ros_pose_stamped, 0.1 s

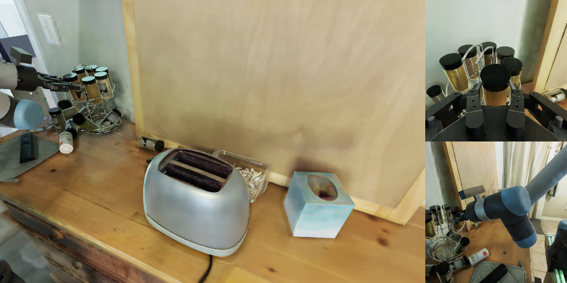R 495 192 219, 89 -22 -40, -25 -97 -2, 40. Camera 35 -561 526, 75 34 -57, 44 -90 5
pose: {position: {x: 0.4949, y: 0.1916, z: 0.2187}, orientation: {x: 0.829, y: -0.109, z: 0.545, w: 0.059}}
gripper: {position: 0.0402}

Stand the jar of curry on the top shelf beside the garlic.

pose: {position: {x: 0.4949, y: 0.1904, z: 0.2108}, orientation: {x: 0.830, y: -0.109, z: 0.543, w: 0.061}}
gripper: {position: 0.0001}
